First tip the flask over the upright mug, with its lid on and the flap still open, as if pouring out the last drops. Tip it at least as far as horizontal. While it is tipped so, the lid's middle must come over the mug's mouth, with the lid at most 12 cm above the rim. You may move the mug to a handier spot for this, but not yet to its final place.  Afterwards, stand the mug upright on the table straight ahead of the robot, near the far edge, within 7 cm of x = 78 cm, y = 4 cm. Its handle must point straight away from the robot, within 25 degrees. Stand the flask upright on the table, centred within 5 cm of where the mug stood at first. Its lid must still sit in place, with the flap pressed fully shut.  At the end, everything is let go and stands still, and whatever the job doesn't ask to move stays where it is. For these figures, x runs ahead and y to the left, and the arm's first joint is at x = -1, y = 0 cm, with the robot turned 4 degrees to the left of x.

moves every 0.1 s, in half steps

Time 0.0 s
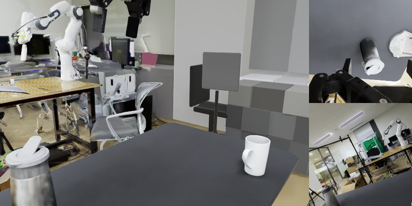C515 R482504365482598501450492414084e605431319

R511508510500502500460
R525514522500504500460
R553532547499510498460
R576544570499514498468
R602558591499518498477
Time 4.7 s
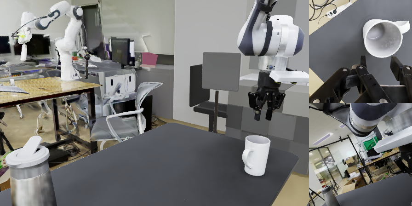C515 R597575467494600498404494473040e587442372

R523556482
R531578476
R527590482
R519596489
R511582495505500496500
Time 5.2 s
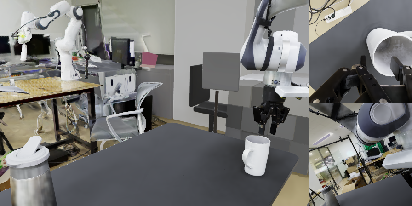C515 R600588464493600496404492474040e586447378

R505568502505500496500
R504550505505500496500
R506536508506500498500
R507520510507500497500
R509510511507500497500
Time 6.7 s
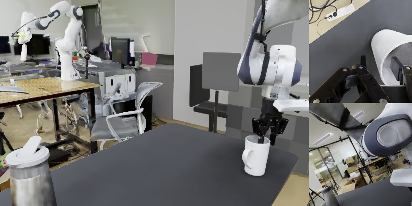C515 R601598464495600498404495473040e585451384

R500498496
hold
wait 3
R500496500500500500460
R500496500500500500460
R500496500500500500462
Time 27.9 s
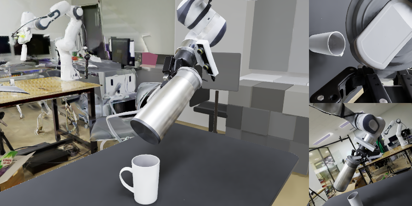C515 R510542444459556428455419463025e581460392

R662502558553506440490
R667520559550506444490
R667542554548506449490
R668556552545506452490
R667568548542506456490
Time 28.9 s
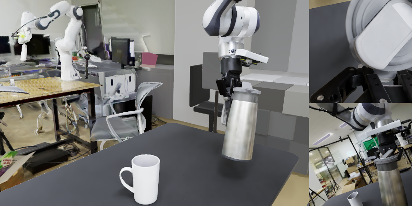C515 R569564465500594465418480447025e586449381

R607538530529498472490
R588530527526496476490
R563526521520494481490
R547524519518494486490
R531528517515492489490
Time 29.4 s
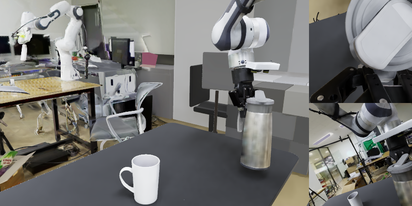C515 R582572468510596473414494449025e586449382

R522534516514492492490
R515534515510490493490
R513532516510490493490
R513524516508490494490
R514516518508490494490
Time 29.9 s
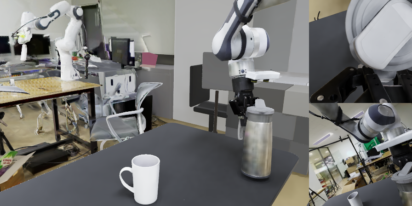C515 R583580467511596474414496449025e586451384

R514508518508490494490
R512504519510490493490
R512498519511490495490
R512494519511490495490
R512494519509490496490
R512494519509490496490
R512494519509490496490
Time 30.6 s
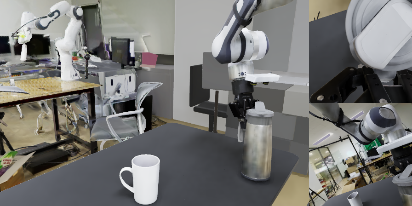C515 R583582468511596474414496449025e585452385

R512494519509490496490
R511496515508490494490
R507496506505492496490
R504496500502494499490
R503496497
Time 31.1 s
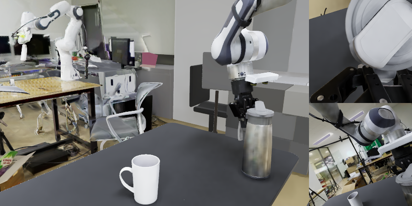C515 R584582470514597478416500446025e585452385

R503494497
R503496497
R500496496
R498496496
R499496498
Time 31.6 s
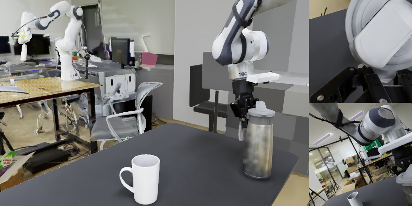C515 R585581470514597478417500445025e585452384

R498496501
hold
hold
hold
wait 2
R499500498500500500524
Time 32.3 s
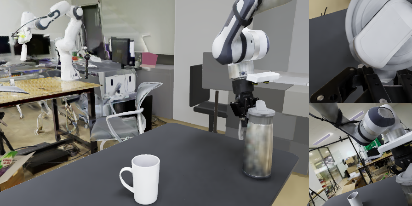C515 R585581470514597479417500445025e585451384

R499500498500500500524
R499498498500500500524
R499500498500500500517
R497490499498500501509
R497478499
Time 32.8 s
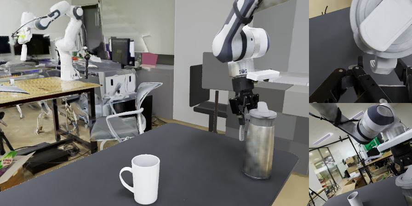C515 R585579471514597480417501445049e585450383

R493446503
R491416508
R491382508501500502460
R492362506504500505460
R508376488513500510460
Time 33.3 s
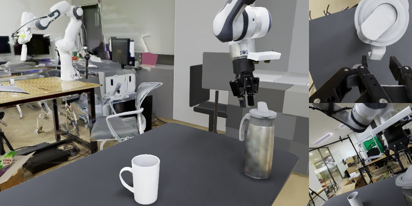C515 R584560473512598483417501445033e587445376

R527398471520500515463
R544448455523502518472
R551486445524502520481
R542512451521502517489
R530520459516500513500
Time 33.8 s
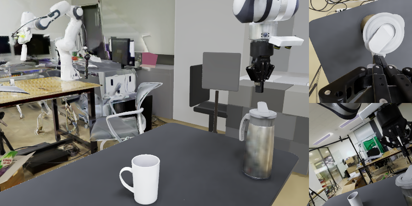C515 R592549467503600496416500445000e593436361

R511518476510500509500
R499514487507500506500
R493510499504500505500
R493510505
R494510507
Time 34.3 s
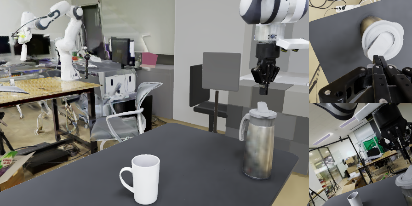C515 R593550464501600499417500445000e594434356

R494510507
R496510506
R498508505
R500506504
R500504504
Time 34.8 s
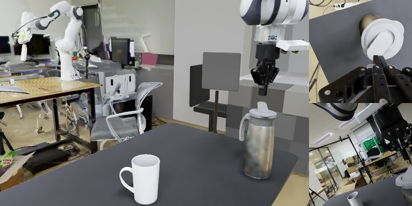C515 R593551464500600500416499445000e594434356

R500504504
R499504503
hold
hold
hold
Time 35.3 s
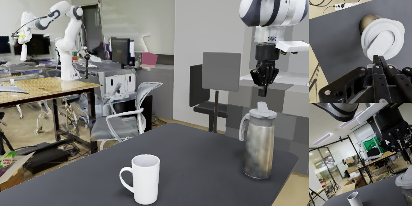C515 R593551465500600500417499445000e594435357

R502498504
R502496504
R499496503
R499498503
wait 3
R502514495
R503526492
R504536489
R504540489
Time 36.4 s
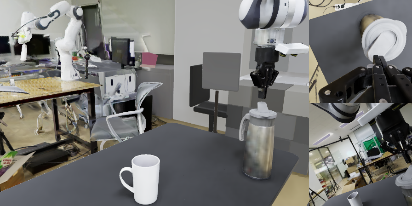C515 R593554465500600499416499445000e594435358

R504538489
R502532490
R503528492
R503524492
R501524493
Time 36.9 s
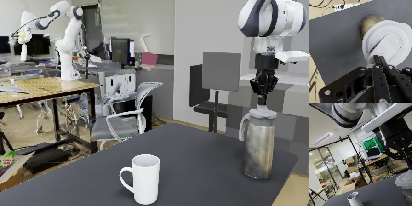C515 R593559464500600499416499445000e593436361

R501522493
R501520493
R501520491
R501514491
R501510491
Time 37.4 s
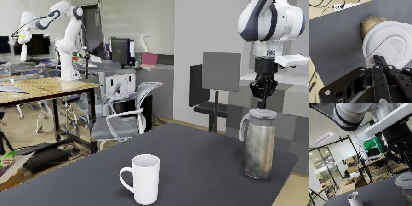C515 R593562465500600499416499445000e593437363

R501506491
R501506491
R501506491
R502506490
R501506491
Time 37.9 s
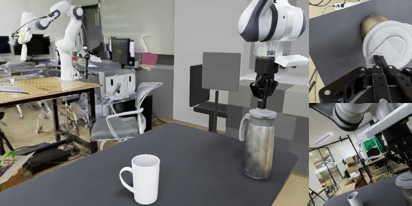C515 R593562465500600500417500445000e593437362

R501506491
R501506491
R501506491
R501506491
R501506491
R501506491
R501488491
R501470491
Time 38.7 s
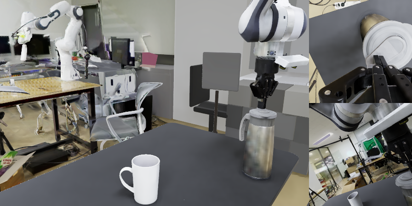C515 R593562465500600501417500445000e593436361

R481444480497508499540
R459416470498514501540
R412420449498530501538
R374434430498542501529
R349460413496550500521
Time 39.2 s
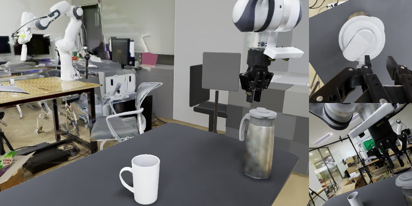C515 R580555459497600501410498457032e593434354

R343478404496552500513
R348494406497554499500
R353502413499556498500
R357512422502556499500
R357520427502556499500
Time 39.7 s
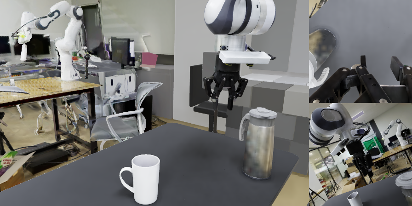C515 R550558441497600499401497487041e589432347

R356528429503556501500
R352534431501556502500
R351538433501556502500
R349544437501556502500
R356542444501552502500
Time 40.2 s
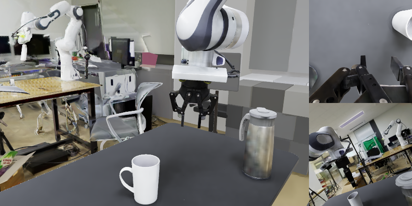C515 R523567426495600501402495520041e583433347

R366540451500548500500
R386532464500540500500
R399524478500534500500
R423514492502526499500
R437506501502522499500
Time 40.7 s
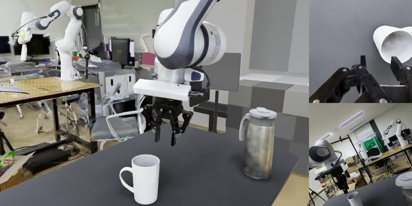C515 R506574416494600501409494540041e575436351

R458498509501514497500
R471492513501510497500
R479490516501506497500
R480488515
R482488514
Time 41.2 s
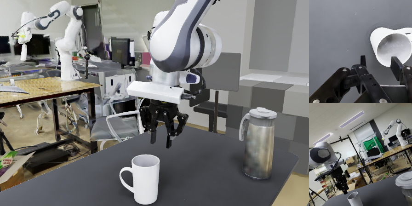C515 R503575416494600501410494544041e574436353

R482488514
R485490511
R491494504
hold
hold
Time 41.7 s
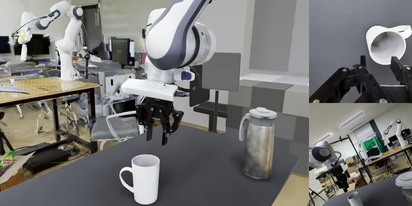C515 R500574417495600502411495545041e573437353

R506500499
R506500499
R504500500
hold
hold
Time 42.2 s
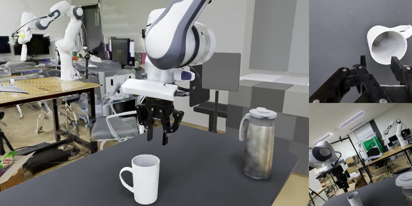C515 R501574417496600502411495545041e573437354

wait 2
R502514499
R502530499
R500562500
R499588503
R496598506
R497600508
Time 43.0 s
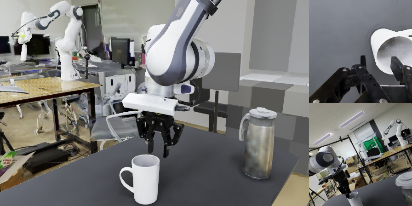C515 R502585416497600500410497544041e569441359

R496582511
R495564513506502504500
R493546514506502504500
R490534513506502504500
R490520513505502502500
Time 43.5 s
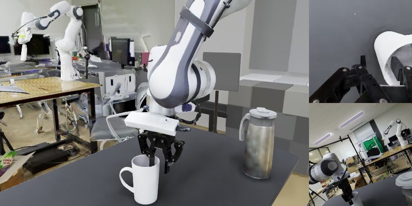C515 R502596416496600500411497545041e564445366

R490510511505500502500
R490504511505500502500
R491502510505500502500
R493504509505502502500
R495504509
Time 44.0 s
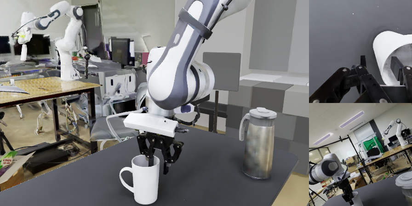C515 R501596417496600500411496545041e563446366

R496504506
R497504503
hold
hold
hold
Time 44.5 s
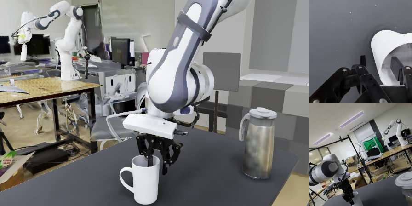C515 R501597417495600502411495545041e562447366

hold
hold
hold
R502498499500500500460
R502498499500500500460
R502498499500500500462
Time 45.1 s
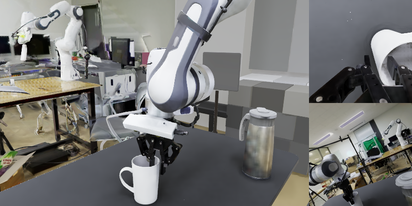C515 R501597417495600502411495545025e562447366

R502498499500500500471
R502498499500500500480
R502498499500500500489
R502498499500500500494
R502498499500500500494
R502498499500500500494
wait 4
R502480499
R502462499
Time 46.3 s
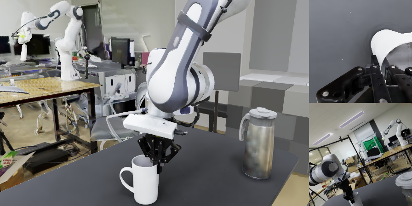C515 R501597417495600502411495545006e562446366

R489426509500506500494
R476392521500512500494
R440398552500534500494
R403416579498552501494
R374450598498564501494
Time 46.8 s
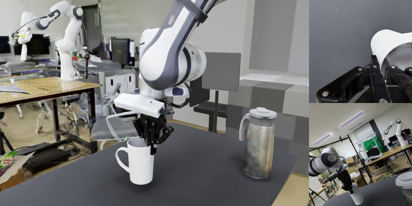C515 R495583425496600505420494560006e564444363

R359482607496570502494
R352506612496572500494
R351520614496570500494
R361522608496564500494
R369520600496558500494
